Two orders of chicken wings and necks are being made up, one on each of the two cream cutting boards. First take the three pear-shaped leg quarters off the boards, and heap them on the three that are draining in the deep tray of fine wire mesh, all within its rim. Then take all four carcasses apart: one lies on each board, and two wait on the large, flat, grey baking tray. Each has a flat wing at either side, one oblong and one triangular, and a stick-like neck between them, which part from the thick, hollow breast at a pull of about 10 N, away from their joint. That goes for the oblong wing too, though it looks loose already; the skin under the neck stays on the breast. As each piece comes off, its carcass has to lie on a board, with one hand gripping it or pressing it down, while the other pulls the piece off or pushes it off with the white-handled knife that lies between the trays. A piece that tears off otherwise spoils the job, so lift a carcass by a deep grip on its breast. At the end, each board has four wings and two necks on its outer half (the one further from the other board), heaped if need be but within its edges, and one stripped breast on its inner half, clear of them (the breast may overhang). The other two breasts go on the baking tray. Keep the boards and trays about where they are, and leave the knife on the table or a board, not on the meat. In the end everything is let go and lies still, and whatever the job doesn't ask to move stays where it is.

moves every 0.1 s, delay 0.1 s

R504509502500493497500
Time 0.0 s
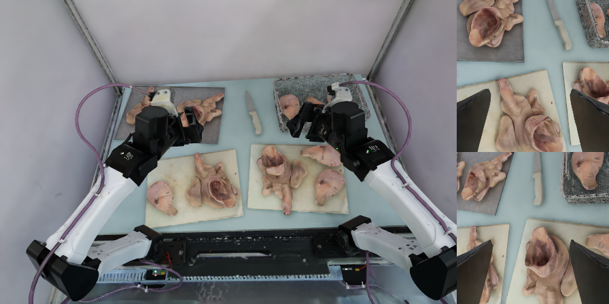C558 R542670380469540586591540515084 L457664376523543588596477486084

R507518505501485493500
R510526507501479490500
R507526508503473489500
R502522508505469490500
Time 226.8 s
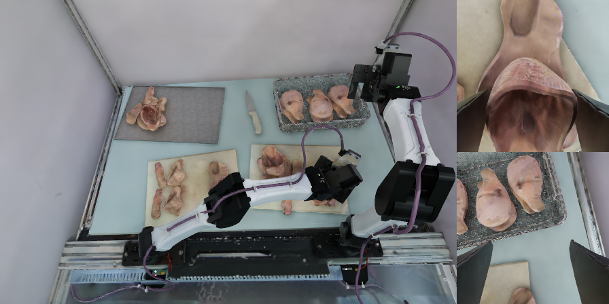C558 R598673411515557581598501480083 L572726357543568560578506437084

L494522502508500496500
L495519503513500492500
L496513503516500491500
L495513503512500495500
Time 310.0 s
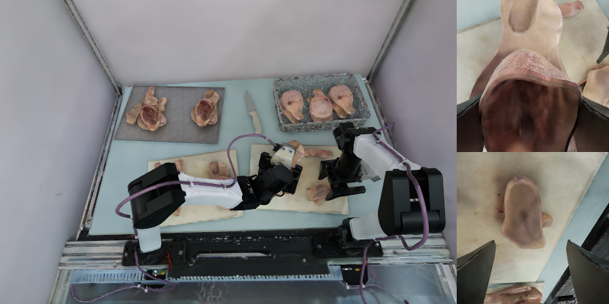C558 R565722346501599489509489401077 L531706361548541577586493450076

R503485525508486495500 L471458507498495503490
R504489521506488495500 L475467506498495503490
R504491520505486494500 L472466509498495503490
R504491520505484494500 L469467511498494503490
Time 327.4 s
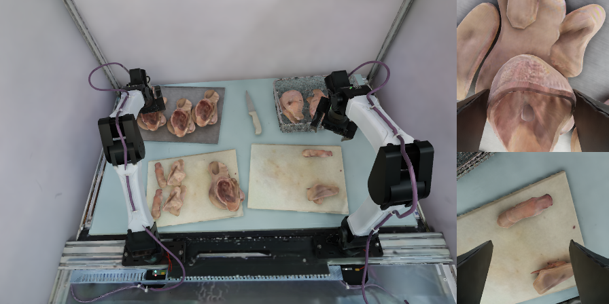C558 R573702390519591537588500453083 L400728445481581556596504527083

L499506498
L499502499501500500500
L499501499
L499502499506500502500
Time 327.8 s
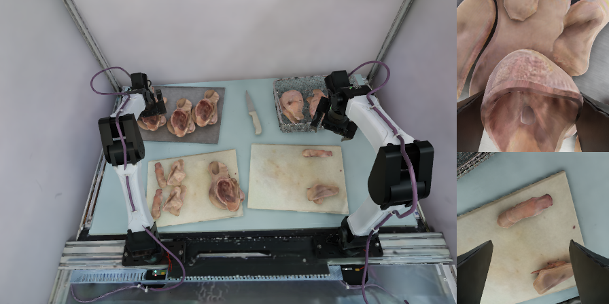C558 R573702390519591537588500453083 L400731444481581556596504527083

L499503499511500504500
L499504500515500505500
L498506500516501506500
L498507501517501507500
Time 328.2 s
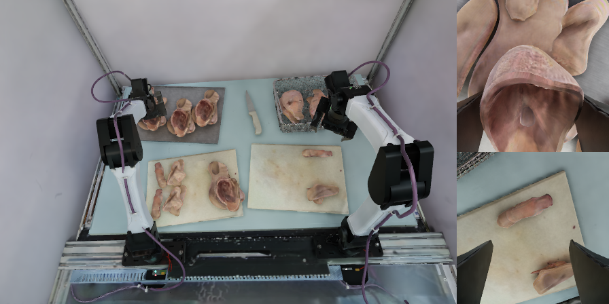C558 R573702390519591537588500453083 L400731444479571567596502528083

L498509501517501508500
L498509501511501507500
L497509501505500506500
L497510501501500504500
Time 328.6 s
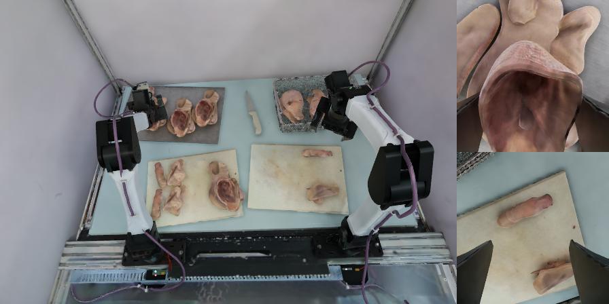C558 R573702390519591537588500453083 L400730444477559577596501527083

L498510499499500504500
L498511499499500503500
L498511498498500503500
L498511498498499503500
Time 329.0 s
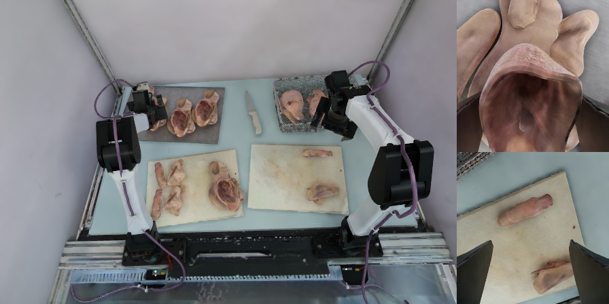C558 R573702390519591537588500453083 L400730444477558578596502527083

L498511498497499502500
L499511498497499502500
L499511497
L499511497
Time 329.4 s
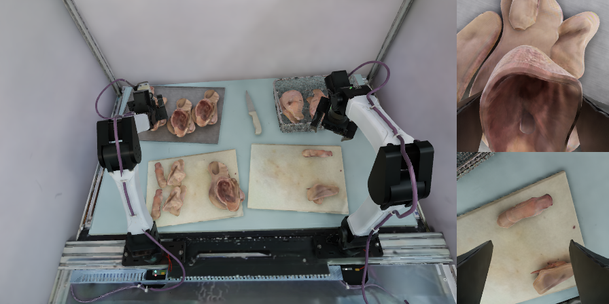C558 R573702390519591537588500453083 L400730445475557578596504528083

L499510497497500500500
L500509496497500500500
L500509496497500500500
L500509496497500500500
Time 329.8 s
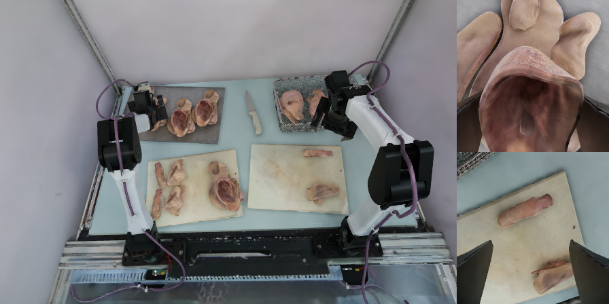C558 R573702390519591537588500453083 L400730445475557578596504528083

L500509496497500500471
L500509496497500500471
L499509495497500499475
L499509495497500499477
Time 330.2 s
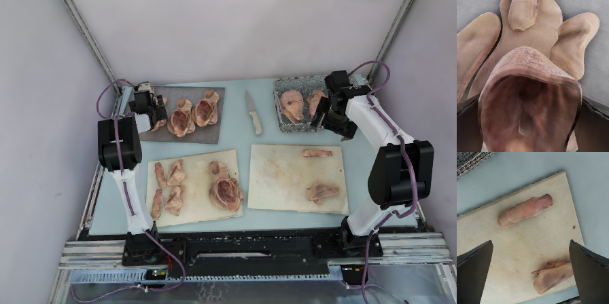C558 R573702390519591537588500453083 L400730445475556579596504527077

L499509495497500499478
L499509495497500499479
L499509495497500499479
L498490504503500500490
L498471513510499500490
L496453521517499501490
L494435529523499502490
L495435529523499502490
L495436529522499502490
L495437528522499502490
L495437528522499502490
L495437528522499502490
L495437528522499502490
L495438528522499502490
L495439527522499502490
L495440527521499502490
L495441526521499501490
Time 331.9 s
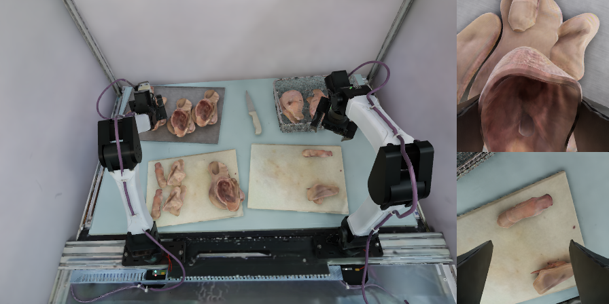C558 R573702390519591537588500453083 L400730445474556579596505528076

L496442526520500501490
L498444525520500501490
L499447523518501501490
L500454519516501500490
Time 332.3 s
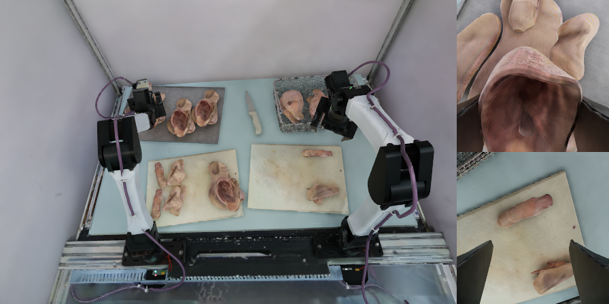C558 R573702390519591537588500453083 L398726448473551581596504529076

L500466515513501500490
L501481511509501500490
L501494508506501500490
L502503505503501500490
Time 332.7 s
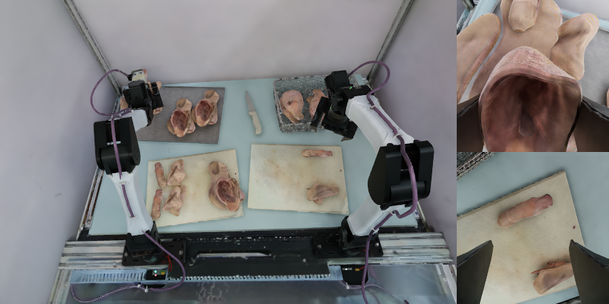C558 R573702390519591537588500453083 L398715451472543586595503530076

L502504505503501499490
L502503504503501500490
L501503504
L500503504
L504496501
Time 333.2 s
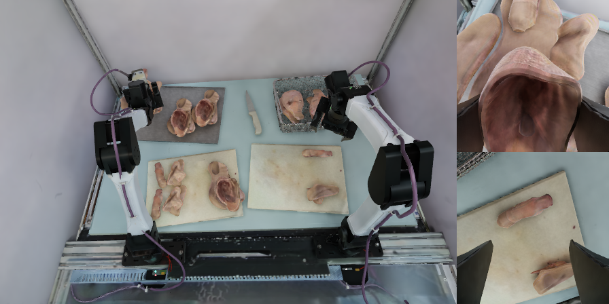C558 R573702390519591537588500453083 L398715451473543586596502529076

L507489499502502500490
L513475493502503500490
L520462488502505500490
L529442480501507501490
L535422476503509501490
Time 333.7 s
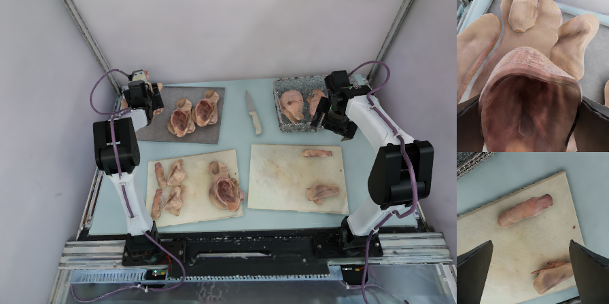C558 R573702390519591537588500453083 L399714449474546585596502528076

L530428483505508501490
L536430479506509502490
L538440474503510502490
L541458468498509502490
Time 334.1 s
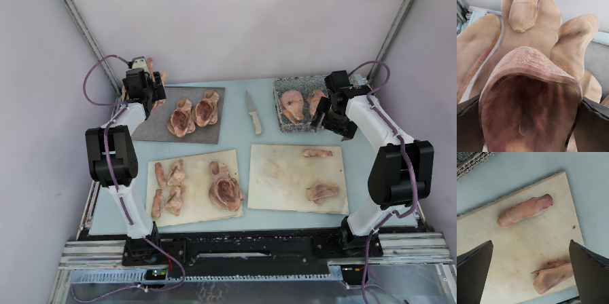C558 R573702390519591537588500453083 L410691444482541589598501520076

L540470465496509502490
L539476465497508503490
L529486473497507502490
L528493472497506503490
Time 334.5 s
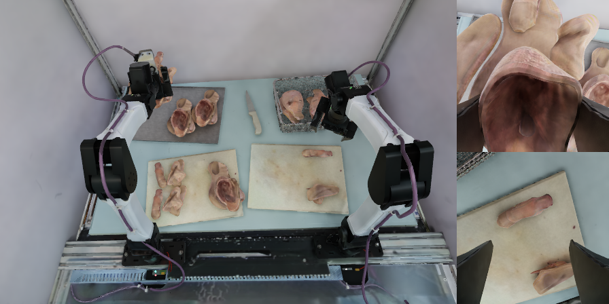C558 R573702390519591537588500453083 L421682436489543590599501512076

L529495472498505503490
L532496468498505503490
L526495473499503503490
L529493474500504502490
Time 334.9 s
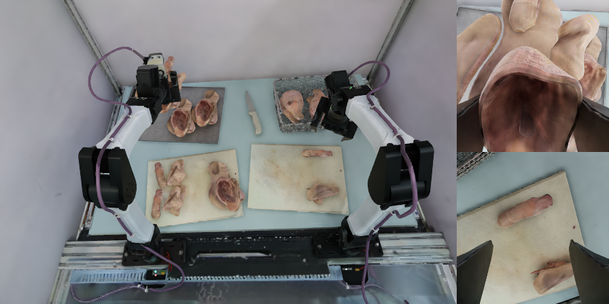C558 R573702390519591537588500453083 L432681427495547588600503504076

L529494474501503501490
L530498470500503502490
L522500475
L524502475500501501490
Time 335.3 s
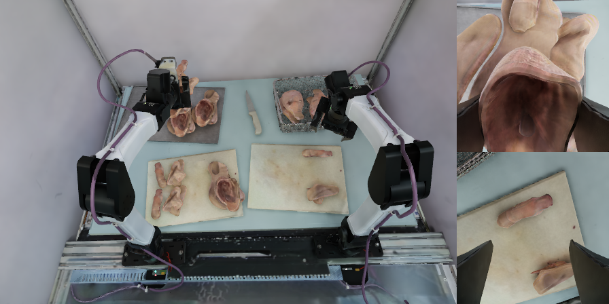C558 R573702390519591537588500453083 L441679421500547588600503498076

L526503475500501501490
L530505471500501501490
L521503477
L524502476500500501490
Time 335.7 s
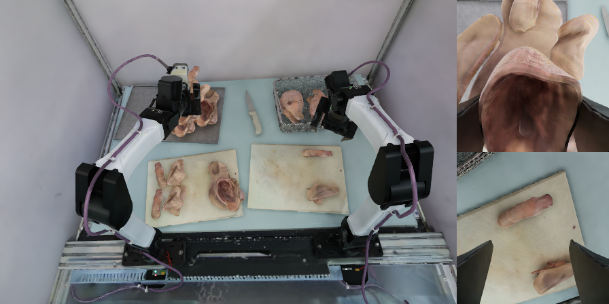C558 R573702390519591537588500453083 L453680412506548588600503492076

L524502475500500501490
L526505472499500502490
L518507476499499502490
L521508475498500502490
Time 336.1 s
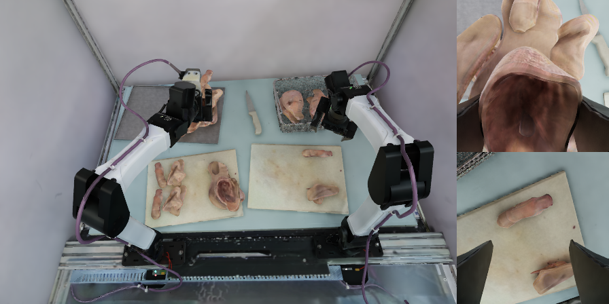C558 R573702390519591537588500453083 L463678405511548587599503486076

L522509475498499503490
L524510472498499503490
L517509477498498504490
L519509475498499503490
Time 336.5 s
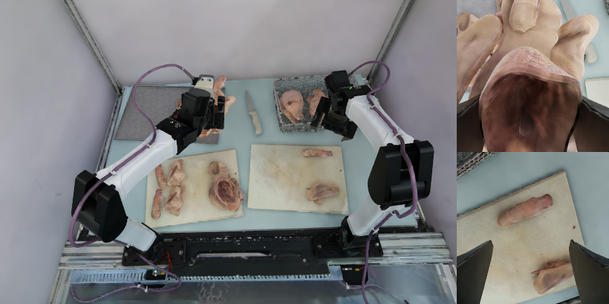C558 R573702390519591537588500453083 L472679399515548586598502482076

L519509474498498503490
L520509473499498504490
L513508478499497504490
L517508477499498504490
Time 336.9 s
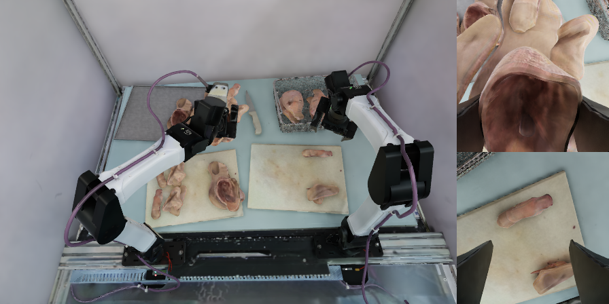C558 R573702390519591537588500453083 L483680390521550584597502475076

L518509477499498504490
L520510476500497505490
L514509482500496505490
L517514482500497505490
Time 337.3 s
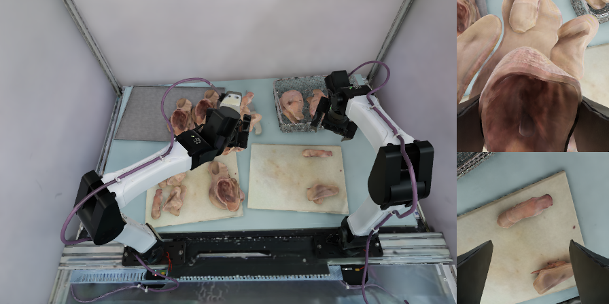C558 R573702390519591537588500453083 L492681381526551582595501470076

L518519484499497505490
L520525483500497506490
L515526488500496507490
L517534488499497508490
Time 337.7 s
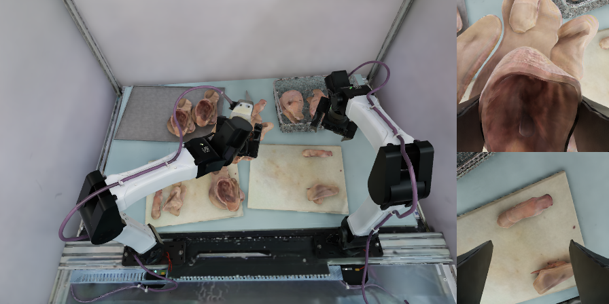C558 R573702390519591537588500453083 L500682374531552580594499465076

L517540489500498508490
L518545489500498507490
L513541493501497507490
L511546493501497507490
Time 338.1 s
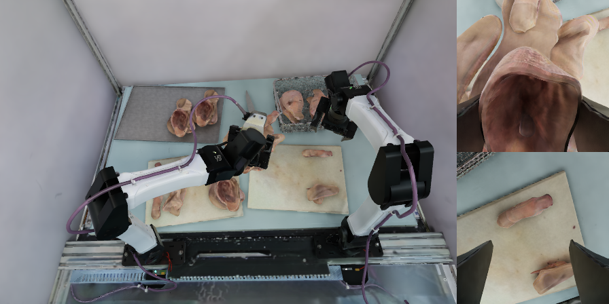C558 R573702390519591537588500453083 L508689368535554577592498460076

L510550493502497507490
L512555493502497507490
L507550495502496507490
L506551495502497507490
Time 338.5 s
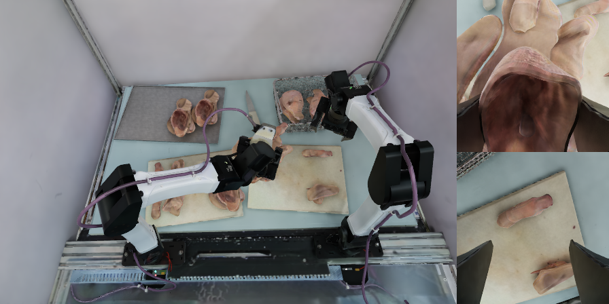C558 R573702390519591537588500453083 L513697365537555575590498456076

L506551494503498506490
L509553493503498506490
L506548496503497506490
L503552496502497507490
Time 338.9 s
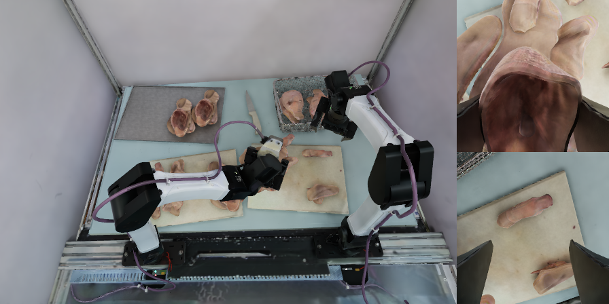C558 R573702390519591537588500453083 L519708361540556573588498453076

L499553496503497506490
L498548498503497506490
L493539500503496506490
L490529502503495506490
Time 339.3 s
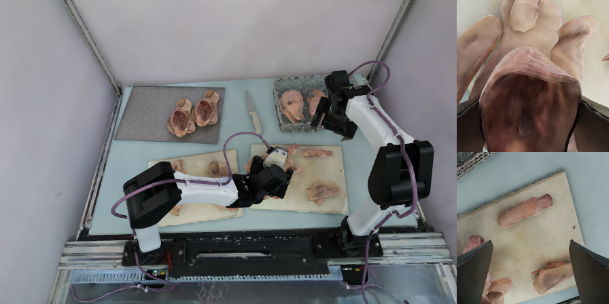C558 R573702390519591537588500453083 L523718359542557571587499450076

L488520503503495505490
L489517503503495505490
L487519502503495506490
L485521502502495507490
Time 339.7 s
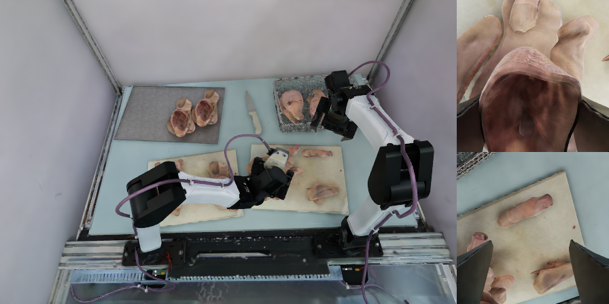C558 R573702390519591537588500453083 L524718359543555572587497450076

L485520502502495508490
L487517503502495507490
L490509502502496505490
L494501503502497503490
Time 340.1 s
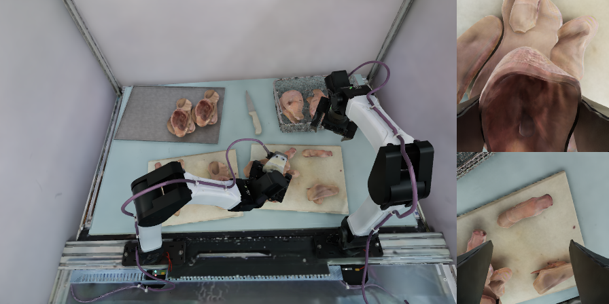C558 R573702390519591537588500453083 L521724359538557572588502452076

L497506502
L499514502
L500519500
L497521498499501502490
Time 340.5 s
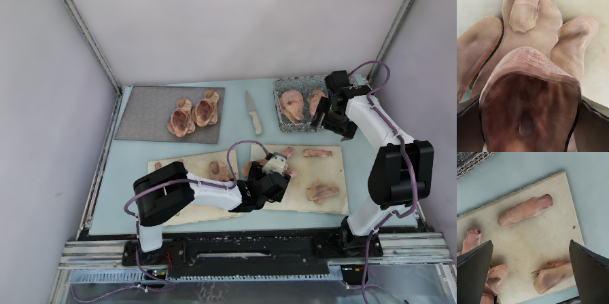C558 R573702390519591537588500453083 L520726360535556575589504455076

L495518495498501503490
L493517494497502505490
L492518493496502506490
L490521493495503507490
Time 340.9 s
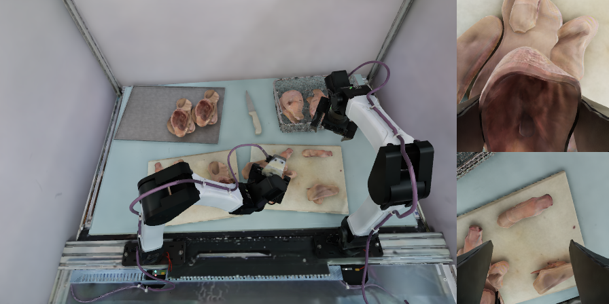C558 R573702390519591537588500453083 L520728360535555576589504455076

L488523492494503508490
L487525491494503509490
L486526491494503509490
L487525491494503509490
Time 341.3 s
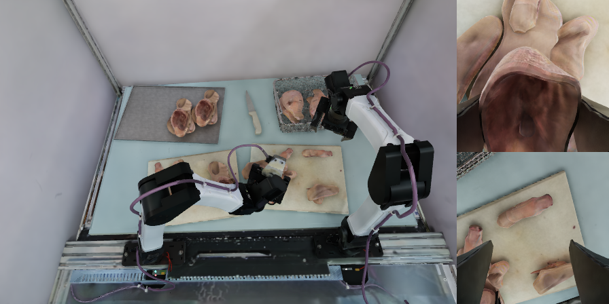C558 R573702390519591537588500453083 L520728360535555576589504455076

L486525490494503509490
L487525490494503510490
L487525491494503510490
L487525491494503510490
L487524491493503509490
L487524491493503509490
L487523491494503509490
L487522491494503509490
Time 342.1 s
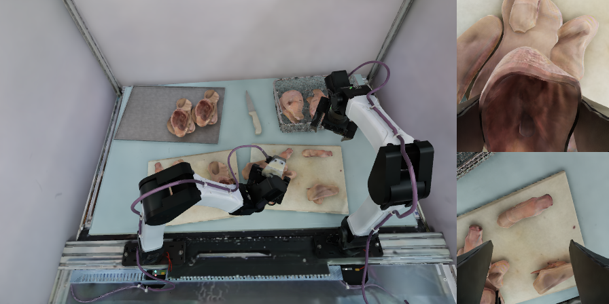C558 R573702390519591537588500453083 L520728360535555576589504455076

L487521491494503509490
L487521491494503508490
L487520491494503508490
L487519492495502508490
L487519492495502508490
L487518492495502508490
L487518492495502508490
L488517493495502507490
R487507499500502500500 L484520492495502510490
